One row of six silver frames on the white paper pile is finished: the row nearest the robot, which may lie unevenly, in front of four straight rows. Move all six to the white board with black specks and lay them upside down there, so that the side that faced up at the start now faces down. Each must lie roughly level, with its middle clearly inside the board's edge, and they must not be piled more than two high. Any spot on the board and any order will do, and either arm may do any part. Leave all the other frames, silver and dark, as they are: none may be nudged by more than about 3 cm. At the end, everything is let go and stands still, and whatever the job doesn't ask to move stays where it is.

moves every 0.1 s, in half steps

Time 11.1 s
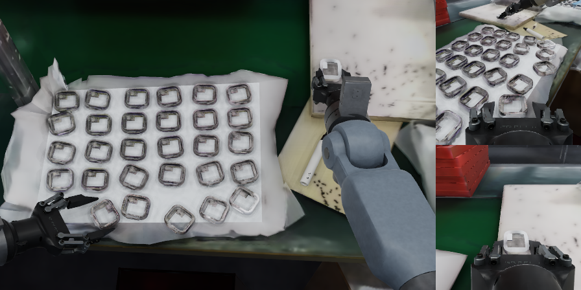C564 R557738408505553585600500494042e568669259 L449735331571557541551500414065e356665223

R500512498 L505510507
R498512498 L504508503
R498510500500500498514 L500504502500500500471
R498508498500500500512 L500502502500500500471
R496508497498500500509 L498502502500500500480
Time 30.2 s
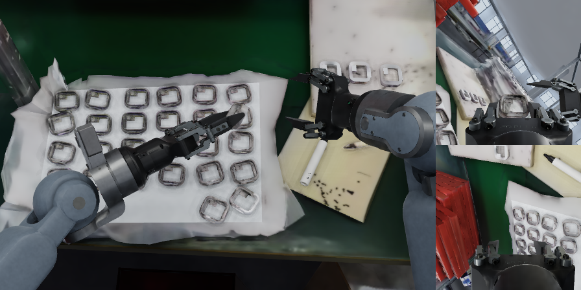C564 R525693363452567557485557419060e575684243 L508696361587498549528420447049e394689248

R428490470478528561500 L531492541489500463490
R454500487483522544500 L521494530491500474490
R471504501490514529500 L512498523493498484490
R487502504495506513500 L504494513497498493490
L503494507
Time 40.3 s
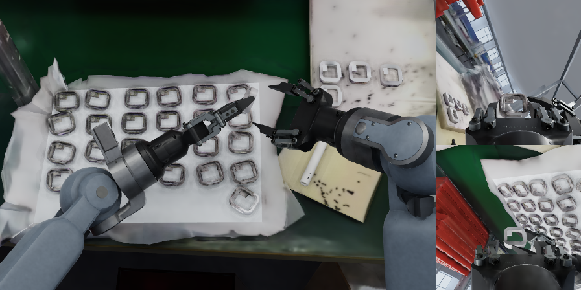C564 R515693361441557557459540418060e565693239 L512695366586485549513413452050e404691252

R488512512
R480518519
R477522522
R480518519
R488512512
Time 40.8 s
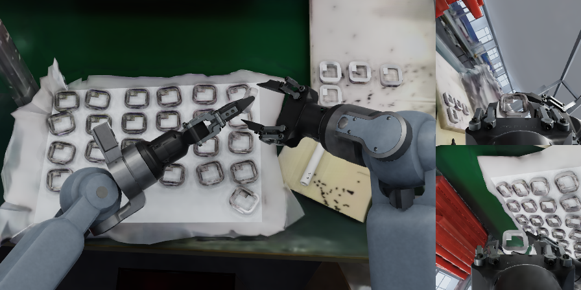C564 R511697365441557557459539418060e562693241 L512695366586485549513413452050e404691252

R494504509
R495504505
R495502503502500498469
R497500504502500498469
R496500501500500500479
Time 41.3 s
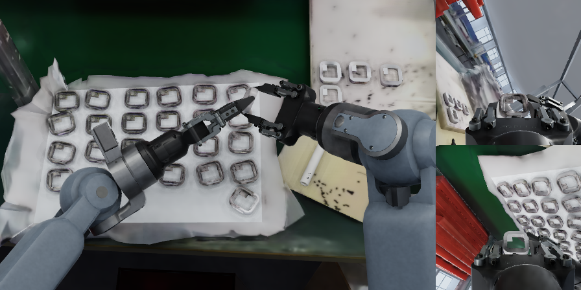C564 R511698366442557557459540418042e561693242 L512695366586485549513413452050e404691252

R498500502500500500488
R498500502500500500488 L500500500500500500516
R498500502500500500488 L500500500500500500516
L500498500500500500513
L498498500
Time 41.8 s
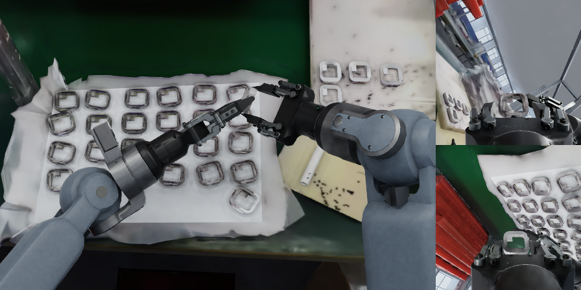C564 R510698366442557557459540418042e561693242 L512695366586485549512413452064e403690251

R509502498 L492498498
R519506496500500498490 L484498499
R542514496507492485490 L469500490502500511500
R558520497512484472490 L463504479504498519500
R578528507517478454490 L467512461508498530500
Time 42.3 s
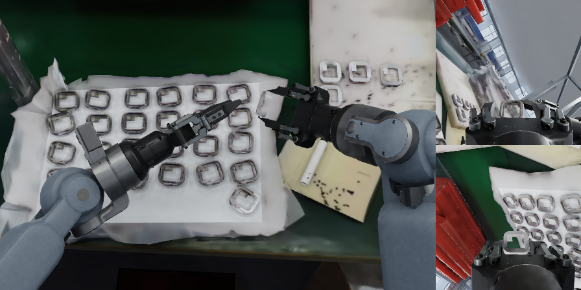C564 R520701366446562557473551419042e567690241 L506696364586493550522416450064e395689249

R586530517521472443490 L476524444511498537500
R593534526522470439490 L486530436513498539500
R595536535522470437490 L497536430513498539500
R594540541523470435490 L506540430513500539500e462496464
R590540542522468437490 L507542432510498541500e471500470
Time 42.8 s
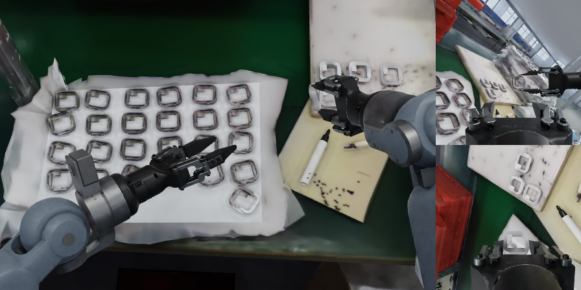C564 R543709375470574561531568433042e579680243 L502707350582520554553437444064e382686241

R587544543522468437490 L508544436510498541500
R589546546523470435490 L513544435512500541500
R581552542522470437490 L516550440510498541500
R576554541522468437490 L517550442511498539500
R567560533520470437490 L518546450511498539500
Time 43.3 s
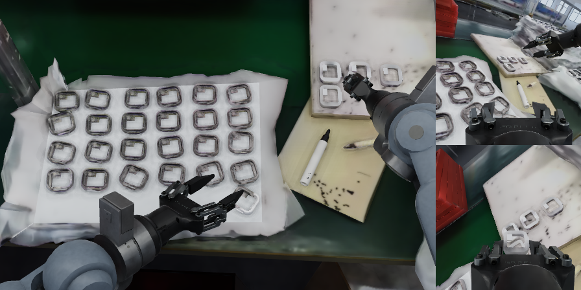C564 R564721388494568573583544465042e586673244 L504720337567543561574468441064e379685239

R557560530522470437490 L521546457510498541500
R539558522522470439490e515486497 L520536471511500539500
R530556512520472441490 L518530483509500536500
R515538505514480458490 L511522494507498526500
R509526498509488473490 L511514498505498517500
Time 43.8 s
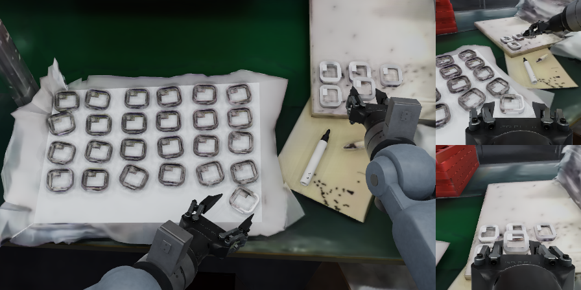C564 R571732393505554584600503492042e588671243 L507729332550557566581497441064e387688243

R507512497505494487490 L500508500502500511500e504486521
R505510497 Le495484515
R506502499 L495500505
R504500499
hold
hold
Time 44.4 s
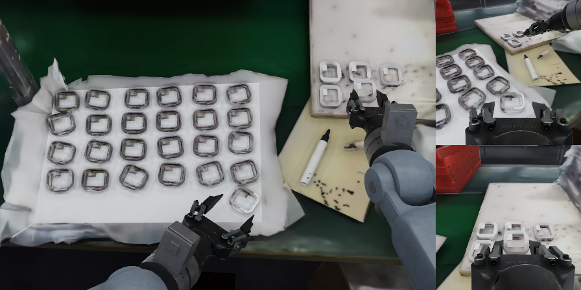C564 R572733392506553585600499494042e588671243 L508729332548558566581500441064e388686246

hold
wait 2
R502508500 L502508509
R502514500 L507516516
R500524498 L515524519
R496530497 L518530522e517490526
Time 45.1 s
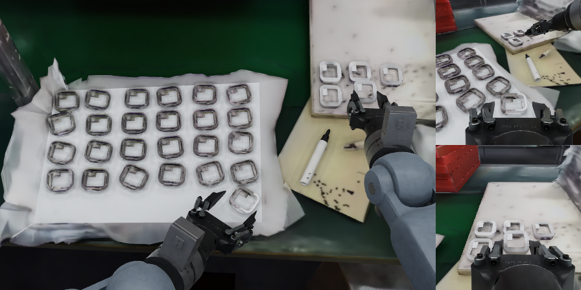C564 R572735392506552585600499494042e588672243 L509733335548557566581500441064e390687247

R498526498 L513526519e511484527
R500518498 L507516516
R500510500 L507510507
R498510500 L506506503
R496508499500500500514 L502502500500500500471
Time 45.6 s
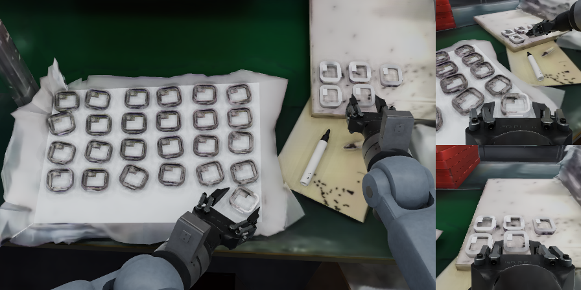C564 R572738392506552585600499494043e587673243 L511736338548558566581500441060e392685251

R498506500500500500512 L504500499500500498471e498486512
R498506500500500500509 L505500497500500498480e497484514
R500506500 L498500500502500502488
R498494498 L499494496500500502488
R496482497 L503488493500500500488
